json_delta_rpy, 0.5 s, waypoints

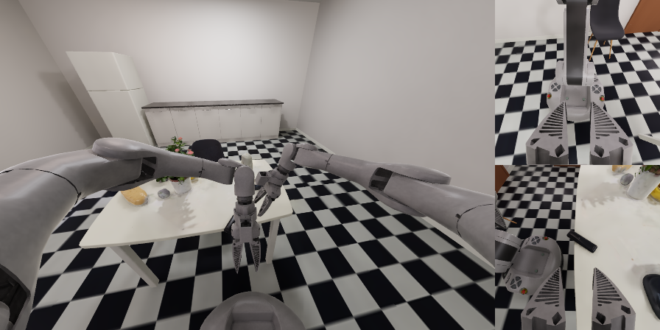R 535 -28 104, -9 43 -90, 98 21 0, 76. L 273 28 95, -50 -3 -87, -5 100 0, 59. Base. Camera 49 24 678, 84 0 -54, 0 -100 0

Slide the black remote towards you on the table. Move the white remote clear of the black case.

{"right": {"position": {"x": 0.1, "y": 0.0, "z": 0.0}, "grip": 0.65}, "left": {"position": {"x": 0.0, "y": -0.1, "z": 0.0}, "rotation": {"roll": 0.1, "pitch": 0.0, "yaw": 0.0}, "grip": 0.50}, "base": {"forward": 19.1, "left": 16.4, "turn_left": -1.6}}
